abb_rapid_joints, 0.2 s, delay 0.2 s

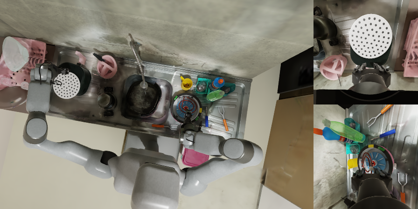R joints 78 64 -139 144 -98 27 -36, 367 -181 136, 57 4 -82, -82 -4 -57, 35. L joints -85 -26 154 -65 84 -37 -32, 486 671 174, 33 -1 -94, 1 100 -1, 35. Camera 263 3 1490, 8 2 -100, 20 -98 0
T_ROB_R: MoveAbsJ [77.8,64.4,-139.5,144.4,-97.6,27.1,-36.4], vmax, fine, tool0;
T_ROB_R: g_MoveTo 35.1;
T_ROB_L: MoveAbsJ [-85.4,-25.9,153.9,-65.4,84.3,-37.4,-31.9], vmax, fine, tool0;
T_ROB_L: g_MoveTo 35.3;

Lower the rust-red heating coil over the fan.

T_ROB_R: MoveAbsJ [70.8,67.2,-139.8,141.5,-97.3,25.1,-35.4], vmax, fine, tool0;
T_ROB_R: g_MoveTo 34.9;
T_ROB_L: MoveAbsJ [-85.8,-26.1,153.8,-65.1,84.4,-37.9,-32.3], vmax, fine, tool0;
T_ROB_L: g_MoveTo 36.1;
